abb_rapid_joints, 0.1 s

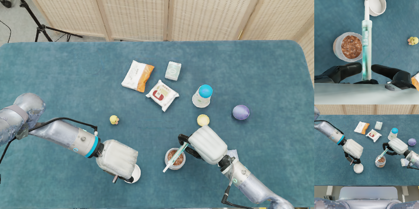R joints 31 -86 8 -79 -103 62 4, 365 -107 129, 0 56 -83, 55 69 47, 14, tips -7 105 100, -29 121 128, -32 79 85, -47 75 75, -63 69 70. L joints -82 -72 14 -63 150 70 -52, 273 97 148, -28 22 -93, -43 -90 -9, 10, tips -2 100 104, 19 116 136, 27 74 102, 42 71 88, 56 65 74. Camera 219 -23 846, 37 1 -93, 1 -100 0
T_ROB_R: MoveAbsJ [30.7,-85.8,8.1,-78.9,-103.4,62.4,3.6], vmax, fine, tool0;
T_ROB_R: g_MoveTo 13.7;
T_ROB_R: Set_thumb [-6.8,104.9,100.4];
T_ROB_R: Set_index [-29.1,121.4,127.6];
T_ROB_R: Set_middle [-32.2,78.5,85.4];
T_ROB_R: Set_ring [-47.1,75.4,74.5];
T_ROB_R: Set_little [-63.2,69.2,70.3];
T_ROB_L: MoveAbsJ [-82.5,-71.7,13.9,-62.9,150.2,69.6,-52.1], vmax, fine, tool0;
T_ROB_L: g_MoveTo 9.9;
T_ROB_L: Set_thumb [-1.6,100.1,104.0];
T_ROB_L: Set_index [18.5,115.9,135.6];
T_ROB_L: Set_middle [27.2,73.6,101.6];
T_ROB_L: Set_ring [42.0,71.4,87.9];
T_ROB_L: Set_little [56.3,64.8,74.1];

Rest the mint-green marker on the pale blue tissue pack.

T_ROB_R: MoveAbsJ [29.6,-83.8,6.4,-76.3,-104.6,63.5,8.1], vmax, fine, tool0;
T_ROB_R: g_MoveTo 0.0;
T_ROB_R: Set_index [-29.1,121.2,127.6];
T_ROB_L: MoveAbsJ [-80.6,-73.6,13.1,-62.8,148.4,66.7,-51.0], vmax, fine, tool0;
T_ROB_L: g_MoveTo 0.0;
T_ROB_L: Set_thumb [-1.5,100.1,104.2];
